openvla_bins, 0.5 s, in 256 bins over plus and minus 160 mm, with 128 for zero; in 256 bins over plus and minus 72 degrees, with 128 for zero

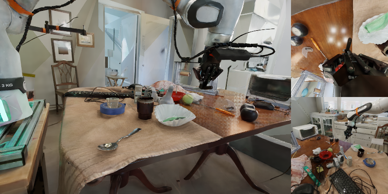R 251 -48 647, -9 86 51, -97 5 -25, 10. Camera 236, 6 -97 -23

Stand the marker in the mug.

53 108 110 90 102 95 0
